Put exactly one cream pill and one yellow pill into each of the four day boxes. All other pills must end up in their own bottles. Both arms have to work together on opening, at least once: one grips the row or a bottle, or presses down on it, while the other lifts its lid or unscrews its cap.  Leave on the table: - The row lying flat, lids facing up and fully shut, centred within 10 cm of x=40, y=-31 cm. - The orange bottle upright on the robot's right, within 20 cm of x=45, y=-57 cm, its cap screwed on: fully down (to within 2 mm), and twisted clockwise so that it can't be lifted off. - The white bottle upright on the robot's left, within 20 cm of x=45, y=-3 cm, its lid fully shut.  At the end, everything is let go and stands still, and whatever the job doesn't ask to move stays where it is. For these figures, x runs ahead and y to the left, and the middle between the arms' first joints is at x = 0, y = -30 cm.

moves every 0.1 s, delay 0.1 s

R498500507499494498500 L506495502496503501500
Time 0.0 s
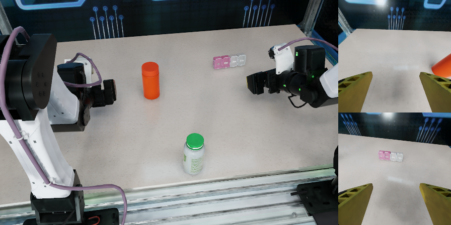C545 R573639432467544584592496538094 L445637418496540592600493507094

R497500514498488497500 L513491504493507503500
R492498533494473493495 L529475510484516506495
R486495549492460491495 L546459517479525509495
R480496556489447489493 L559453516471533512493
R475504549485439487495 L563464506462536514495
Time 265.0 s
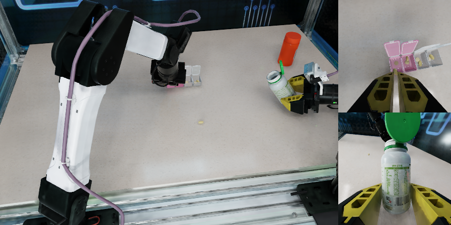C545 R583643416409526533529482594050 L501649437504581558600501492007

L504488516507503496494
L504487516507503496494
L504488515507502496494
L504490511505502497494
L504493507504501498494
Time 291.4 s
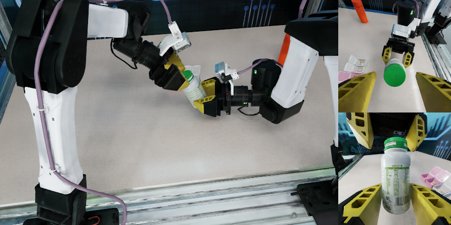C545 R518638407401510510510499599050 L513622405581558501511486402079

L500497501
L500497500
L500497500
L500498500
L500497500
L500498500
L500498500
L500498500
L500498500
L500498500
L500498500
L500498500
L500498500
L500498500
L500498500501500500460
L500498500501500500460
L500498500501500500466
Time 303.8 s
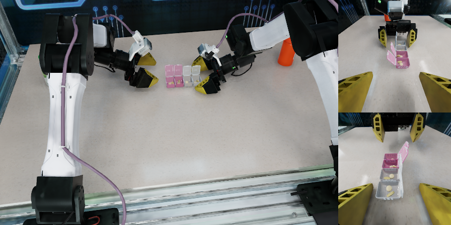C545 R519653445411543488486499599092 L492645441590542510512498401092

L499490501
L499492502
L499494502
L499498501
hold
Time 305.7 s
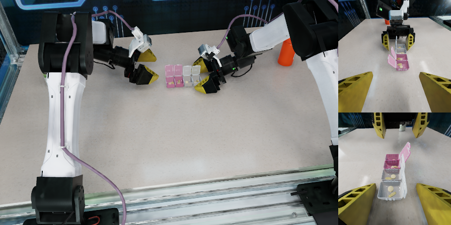C545 R519654445410542487485499599080 L492641442590542510511500401092

R500504494500501497484 L500502500
R500504496500501496484 L500502500
R500503498500502496484 L499502500
R501504499500502495484 L499502500
R501504500501502495484
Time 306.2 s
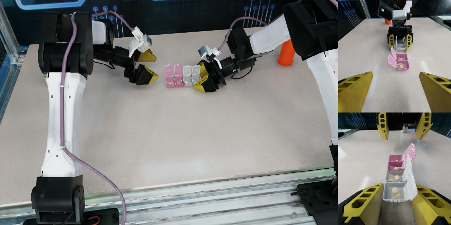C545 R518654442409539486484499599046 L492641442590542510511500401092

R502503501501502495484
R502504501501502495486
R502503501500502495492
R502503501501502495492
R501503502501502497492
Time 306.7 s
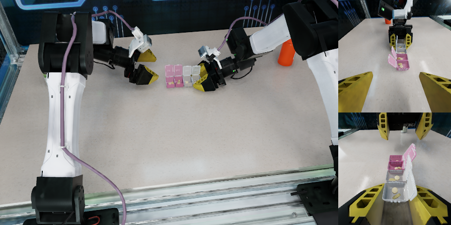C545 R518653442409540486484498599040 L492641442590542510511500401092

R502503501500502497490
R501503502
R501504502
R501503502
R501503501
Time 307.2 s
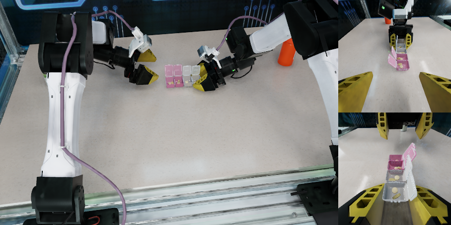C545 R518653442410542487485498599040 L492641442590542510511500401092

R501502501
R501502501
R501502501
R501502501
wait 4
L503506498
L505511497
L510521495
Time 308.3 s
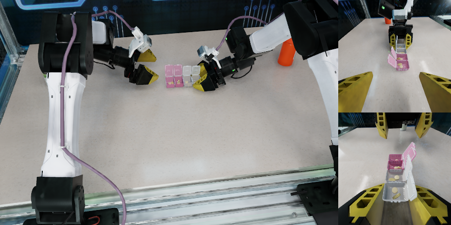C545 R518654442410543488486499599040 L492642442590542510511500401092

L516531492
L522530495
L526525501
L523517507
L519517508
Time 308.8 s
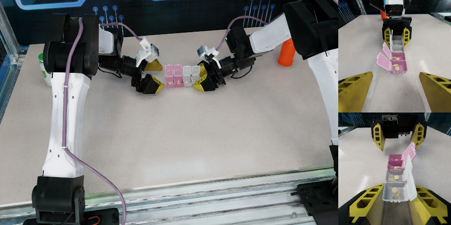C545 R518654442410543488486499599040 L498648439590542509510500400092

L514518507
L513517507497498499500
L514514507
L517510508
L520506508
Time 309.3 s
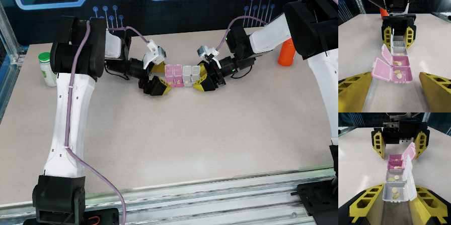C545 R518654442410543488486499599040 L503652440590542509510498401092

L521504508
L518503504
L514503501
L509502498
L506500495
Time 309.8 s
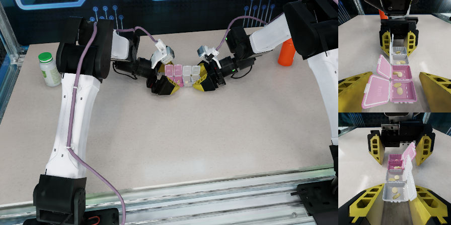C545 R518654442410543488486499599040 L508651441590542508510499400092

L504492495
L505482497
L505478497
L505474497503499500500
L505476498503499500500
